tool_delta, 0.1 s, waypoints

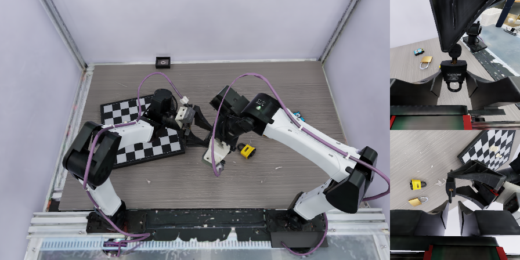R 53 719 406, -39 91 16, -84 -42 34, 25. L 27 779 416, 94 6 -34, -34 6 -94, 54. Camera 953, -2 87 49, 100 3 0

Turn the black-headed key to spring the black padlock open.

R502495510502500500475 L500500499500500500459
